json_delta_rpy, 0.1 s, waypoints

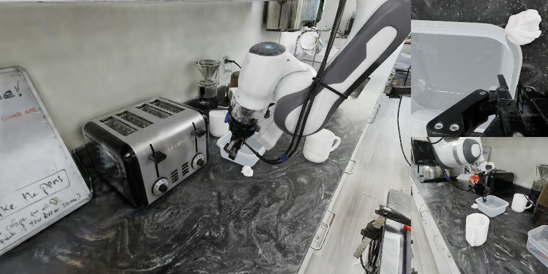R 611 33 41, 26 -12 -96, -4 99 -14, 12. Camera 321 519 447, 55 -66 -52, -78 -63 -3

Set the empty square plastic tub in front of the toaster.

{"arm": {"position": {"x": -3.6, "y": 2.5, "z": 51.0}, "rotation": {"roll": -0.1, "pitch": 0.2, "yaw": 0.1}, "grip": 0.01}}
